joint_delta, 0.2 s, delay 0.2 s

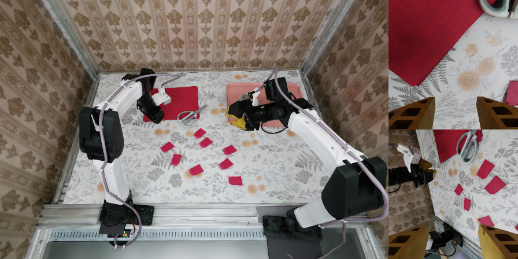R joints 17 91 74 -37 -45 45, 329 -66 207, 15 79 -59, -11 -58 -81, 49. L joints -9 113 92 -62 3 33, 395 255 84, 9 -7 -99, -62 -78 0, 39. Camera -93 20 851, 49 6 -87, 8 -100 -2

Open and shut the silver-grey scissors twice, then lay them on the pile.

R500500500500500500501 L520456488486520533501
